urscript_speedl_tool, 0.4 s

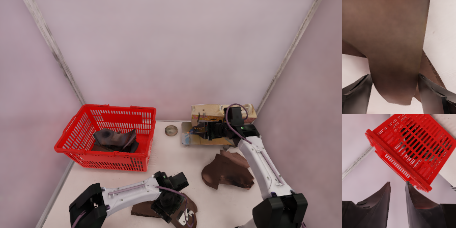R 118 583 477, -56 62 55, 4 68 -73, 20. L -31 830 224, 14 98 -15, -61 -4 -79, 61. Camera 878, 0 71 71, 100 0 0

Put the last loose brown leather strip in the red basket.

speedl(in_tool([0.000, 0.000, 0.000, 0.00, 0.00, 0.00]), a=5) # right
rq_move(195) # right
speedl(in_tool([0.004, 0.016, -0.198, 0.04, 0.25, -0.56]), a=5) # left
rq_move(117) # left
